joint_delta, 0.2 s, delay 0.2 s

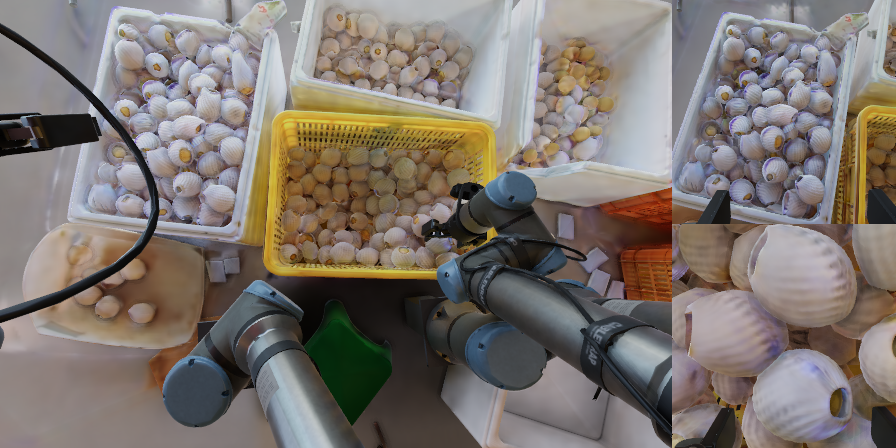R joints -71 -95 -157 -30 100 35, 220 -290 240, -23 7 -97, -29 -96 0, 88. L joints -46 -55 -109 -86 72 40, 375 333 721, 47 -1 -88, 1 -100 1, 88. Camera 198 42 1071, 11 -5 -99, -9 -99 4

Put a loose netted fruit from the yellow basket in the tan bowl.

R504408484608501504496
